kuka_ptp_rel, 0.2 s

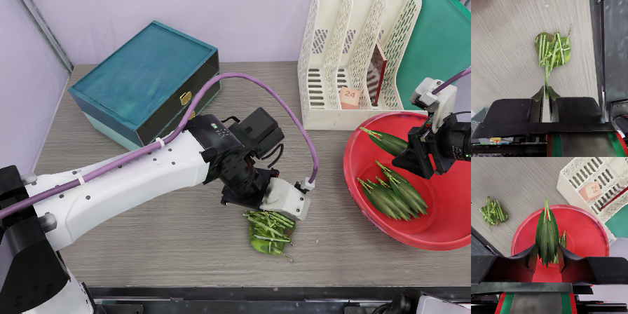R joints -20 75 67 -56 -41 -57, 297 -318 199, 53 50 -69, 72 -70 4, 42. L joints -52 105 86 -56 16 58, 225 -12 125, -6 -39 -92, -93 37 -9, 7. Camera -7 4 707, 50 2 -86, 1 -100 -2

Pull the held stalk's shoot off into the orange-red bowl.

R: PTP_REL {A1 -3.46, A2 2.58, A3 2.63, A4 -1.62, A5 1.32, A6 0.60}
R: GRIP(35.8)
L: PTP_REL {A1 -0.71, A2 1.33, A3 0.06, A4 0.23, A5 0.79, A6 0.57}
L: GRIP(1.5)
